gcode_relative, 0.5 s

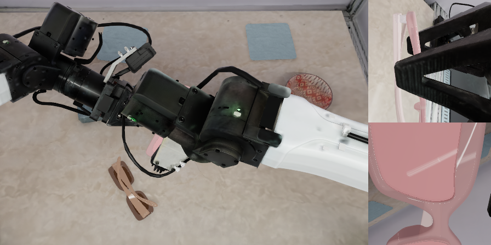R 269 -23 239, 68 10 -73, 29 87 39, 43. L 245 39 237, -31 -86 -40, -67 -10 74, 22. Camera 1 -11 701, 45 -2 -89, -2 -100 1

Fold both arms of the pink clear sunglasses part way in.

T1 G91 G1 X-0.4 Y-0.9 Z-0.5 A-0.2 B0.1 C-0.1 S38.0
T2 G91 G1 X-1.4 Y-5.7 Z-2.1 A0.2 B0.0 C-0.1 S22.0
